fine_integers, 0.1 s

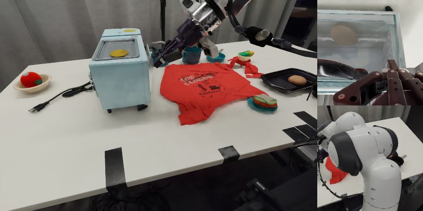R 610 196 173, 16 75 -65, -98 20 0, 0. Camera 137 378 391, 73 -28 -62, -38 -93 -3
61008,19582,17309,-15037,18416,6900,0

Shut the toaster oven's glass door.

62430,21108,17473,-14630,18580,6867,4
